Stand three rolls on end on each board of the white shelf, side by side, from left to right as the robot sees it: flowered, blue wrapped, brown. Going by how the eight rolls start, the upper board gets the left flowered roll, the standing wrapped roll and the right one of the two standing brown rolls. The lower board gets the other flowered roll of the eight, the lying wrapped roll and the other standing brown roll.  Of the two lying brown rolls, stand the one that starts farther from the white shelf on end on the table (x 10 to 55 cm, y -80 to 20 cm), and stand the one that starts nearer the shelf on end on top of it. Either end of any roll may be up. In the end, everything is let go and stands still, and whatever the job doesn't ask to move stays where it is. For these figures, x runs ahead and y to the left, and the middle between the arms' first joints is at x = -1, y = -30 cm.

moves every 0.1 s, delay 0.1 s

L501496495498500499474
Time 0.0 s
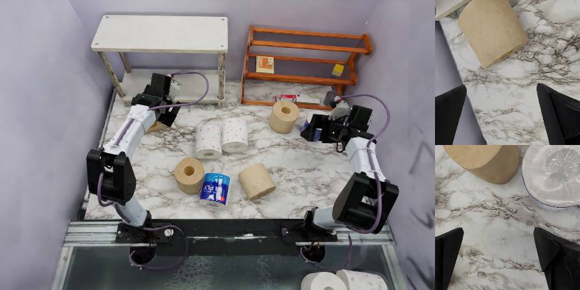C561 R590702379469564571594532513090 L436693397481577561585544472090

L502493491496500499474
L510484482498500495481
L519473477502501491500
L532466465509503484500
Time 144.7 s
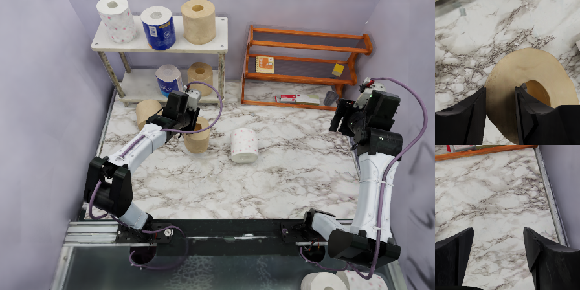C561 R601662364518559579597503476064 L471702390527570566592501461032

L501522498499500500490
L500518496498500501490
L500513496
L500510496
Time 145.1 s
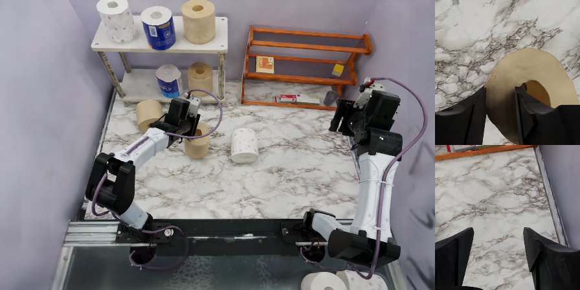C561 R601662364518559579597503476064 L471709389527571565592501461032

L501506496
L501504497
L501504497
L501504497
L501504497
L500504497
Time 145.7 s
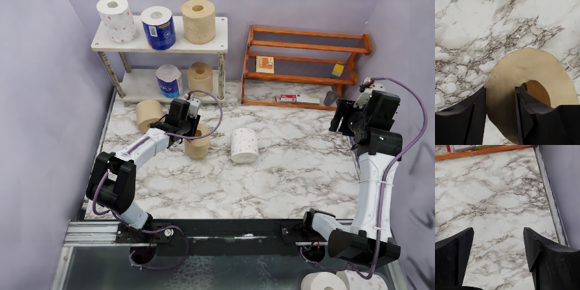C561 R601662364518559579597503476064 L471710389527571565592501461032

L500503497
L499502498
L499502498
L499502498
L499502498
L499502498
L499502498
L499502498
L500502498
L499502498
L499501498
L499501498
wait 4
L497501500500500500526
L494501502500500500526
L494501502500500500525
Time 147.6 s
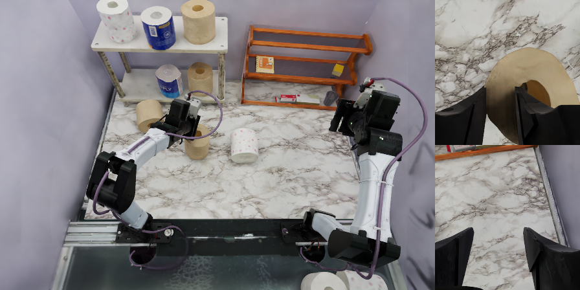C561 R601662364518559579597503476064 L470711388526572564592501461043

L497499502
L498498502
L499498502
L499498502
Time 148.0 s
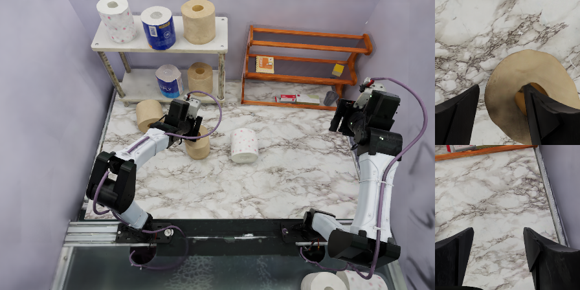C561 R601662364518559579597503476064 L470711388526572564592501462057

L499498502
L499498502
L500498501
L500498501
L500498501
L500498501
L501498501
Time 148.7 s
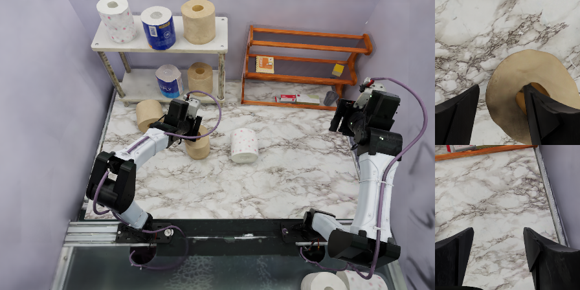C561 R601662364518559579597503476064 L469711388526572564592501462057

L501498501
L499496497498501501500
L497492492496501502500
L497481492496500501500
